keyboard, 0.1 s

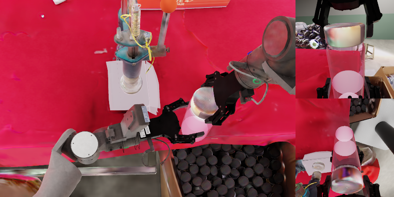R 175 738 258, -33 94 -6, 5 -4 -100, 70. L 164 842 253, 97 0 24, 24 0 -97, 70. Camera 943, 6 94 34, 100 -6 0

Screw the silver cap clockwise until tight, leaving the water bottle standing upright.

R> d1 f1 q1 l2 L> x41
